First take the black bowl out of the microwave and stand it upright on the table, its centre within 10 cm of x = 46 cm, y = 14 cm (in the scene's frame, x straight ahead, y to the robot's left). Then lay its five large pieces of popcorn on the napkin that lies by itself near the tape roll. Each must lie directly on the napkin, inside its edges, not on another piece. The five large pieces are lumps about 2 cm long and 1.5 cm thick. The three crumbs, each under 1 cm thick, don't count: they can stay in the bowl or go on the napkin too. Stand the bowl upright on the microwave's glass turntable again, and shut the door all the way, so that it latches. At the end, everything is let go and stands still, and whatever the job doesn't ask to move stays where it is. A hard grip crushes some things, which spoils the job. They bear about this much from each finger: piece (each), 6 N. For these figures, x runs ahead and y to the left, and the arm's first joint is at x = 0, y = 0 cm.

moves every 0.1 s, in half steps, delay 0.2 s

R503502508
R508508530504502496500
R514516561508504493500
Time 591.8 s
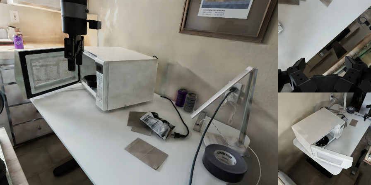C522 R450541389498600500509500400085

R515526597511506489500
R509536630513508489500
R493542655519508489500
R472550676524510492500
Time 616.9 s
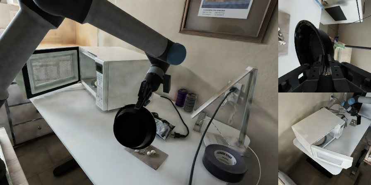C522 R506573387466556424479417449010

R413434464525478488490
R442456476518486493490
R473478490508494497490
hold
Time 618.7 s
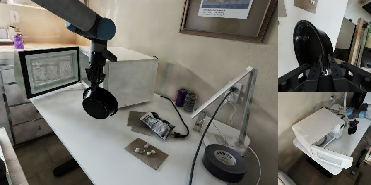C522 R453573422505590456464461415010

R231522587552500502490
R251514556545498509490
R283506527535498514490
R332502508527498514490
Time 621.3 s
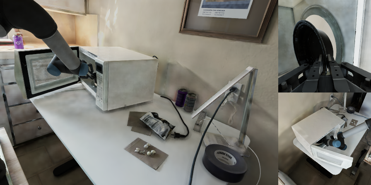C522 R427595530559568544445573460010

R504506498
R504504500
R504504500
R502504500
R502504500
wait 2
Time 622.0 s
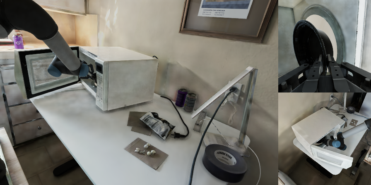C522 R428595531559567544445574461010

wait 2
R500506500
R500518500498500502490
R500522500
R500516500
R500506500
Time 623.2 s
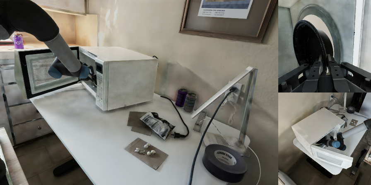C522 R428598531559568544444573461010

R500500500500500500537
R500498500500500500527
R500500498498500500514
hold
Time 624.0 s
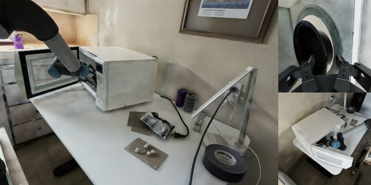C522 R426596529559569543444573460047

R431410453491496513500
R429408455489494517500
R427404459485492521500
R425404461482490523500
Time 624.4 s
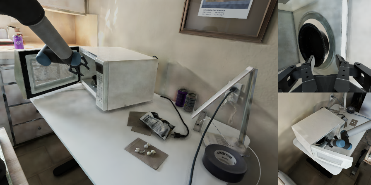C522 R414582521554574540441567456047

R424402469480488525500
R422402475480486525500
R419402484480482525500
R415402488478478526500
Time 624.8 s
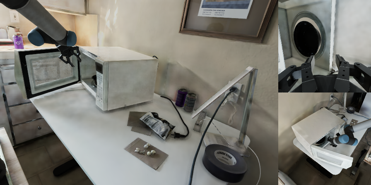C522 R402566514540585533435552445047

R412406496479474521500
R408406500479474520500
R406412507483472515500
R404416509485472513500
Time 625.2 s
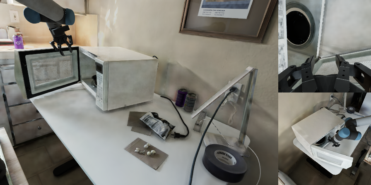C522 R387550512523594525437534430047

R403424513489470509500
R401428515490470507500
R399432517494470504500
R397434517496470502500
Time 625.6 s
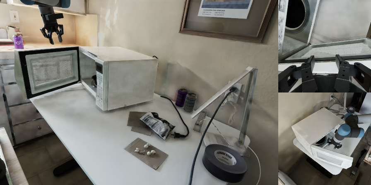C522 R371535514512597519448522418047

R433460511498480500500
R468484504498490500500
R496504498
R496502498
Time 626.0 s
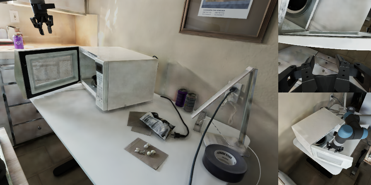C522 R357525517508598518461520410047

R496502498
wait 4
R467560492488496505500
R412668474469490512500
R389712460459488515500
R426642469473492510500
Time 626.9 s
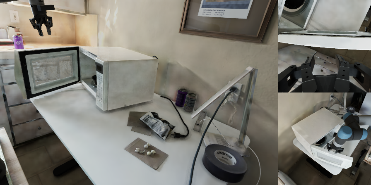C522 R353531516506599514462515409047

R477544488492498503500
hold
hold
R500496500
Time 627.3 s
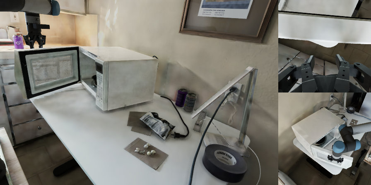C522 R341554512500600500466500406047

R500496500
R500496500
R500496500
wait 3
R504498500
R516498501500494500500
R532498502500488500500
R552498502500480500500
R568498503500476500500
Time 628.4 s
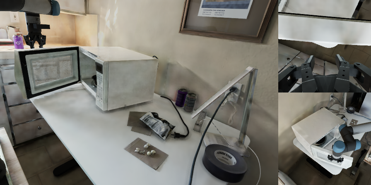C522 R343554512500600500467500406047

R582498502500470500500
R592498502500466500500
R602498499500462500500
R610498496500458500500
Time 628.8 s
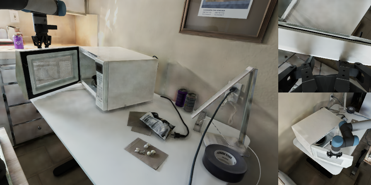C522 R354553512500600500483500401047

R616500492500456500500
R617500488500456500500
R615500484500456500500
R611498482500456500500
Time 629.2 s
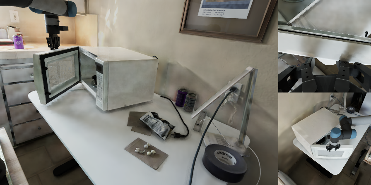C522 R373553511500600500509500400047

R607500478500456500500
R603500477500460500500
R594502475500462500500
R585500476500466500500
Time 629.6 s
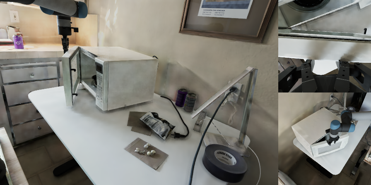C522 R392553508500600500536500407047

R571500479500470500500
R559500482500476500500
R545502485500484500500
R529502490500490500500
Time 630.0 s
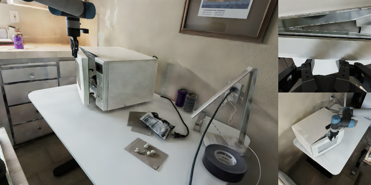C522 R406553504500600500554500416047

R514500495
R506500500
R504500500
R504500500
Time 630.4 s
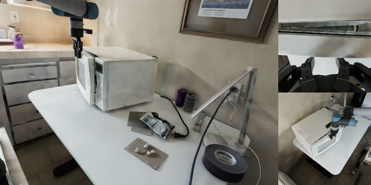C522 R410553502500600500560500420047

hold
R508500503
R513500507
R515500509
R513502509
R513504509
R511506511
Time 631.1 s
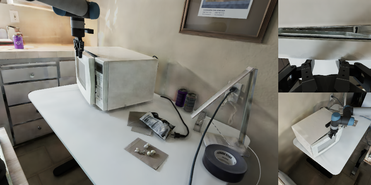C522 R412553503500600500559500420047

R511506509
R511506509
R511506509
R511506509
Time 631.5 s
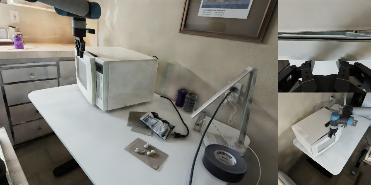C522 R413553504500600500560500420047

R511506509
R511506509
R511506509
R509506509
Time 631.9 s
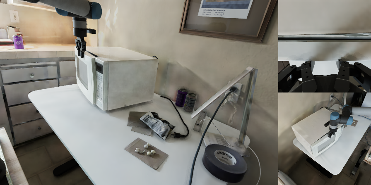C522 R414553505500600500560500420047

R509506509
R509506509
R511504509
R509504509
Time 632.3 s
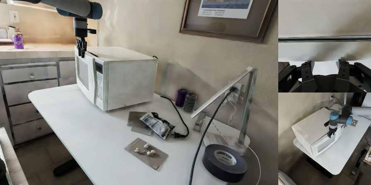C522 R415553505500600500559500420047

R509506509
R509504509
R509504509
R509504509
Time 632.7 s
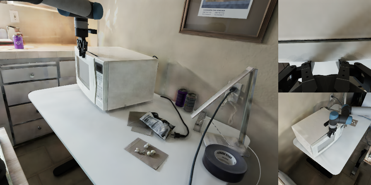C522 R416553506500600500559500420047

R507504508
R504504506
R504506506
R504506506
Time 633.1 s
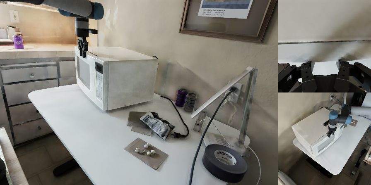C522 R417553506500600500559500420047

R504504506
R504504506
R504506504
R504504506
R487490493500500500538
R471476480500500500538
R464444474500500500537
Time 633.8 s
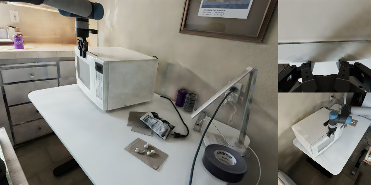C522 R417553506500600500559500420048

R471424480500500500525
R475408484500500500512
R473406484
R473404484
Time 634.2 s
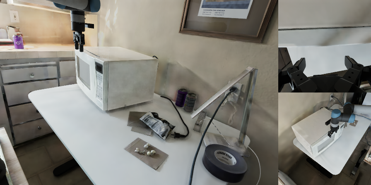C522 R412543502500600500559500420085

R473404484
R481438491
R488470497
R496496500
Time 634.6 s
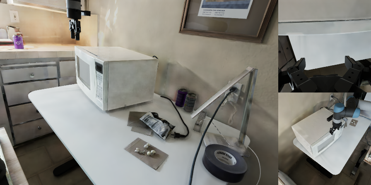C522 R408527499500600500559500419085

R496496500
R496496500
hold
hold
hold
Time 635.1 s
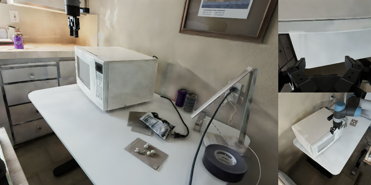C522 R407525499500600500559500420085

hold
hold
hold
hold
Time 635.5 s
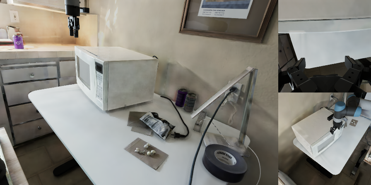C522 R407525499500600500559500420085

hold
hold
hold
hold
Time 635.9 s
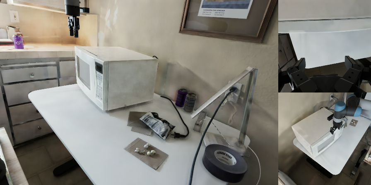C522 R407525499500600500559500420085

hold
hold
hold
hold
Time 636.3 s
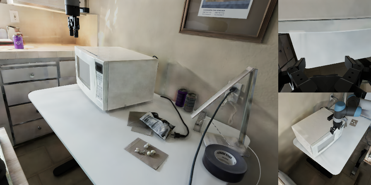C522 R407525499500600500559500420085

done
